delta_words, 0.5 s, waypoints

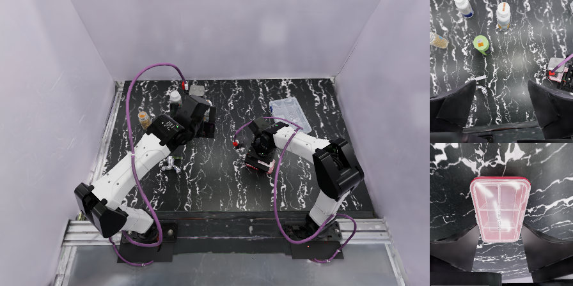R 192 923 432, -14 99 7, 38 -1 92, 68. L -77 688 465, 6 65 75, 99 2 -10, 86. Camera 952, -1 87 50, 100 2 0

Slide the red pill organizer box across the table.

R left 63 up 5 away 44 tipnear 1 ccw 45 tipleft 1 close 6 L right 0
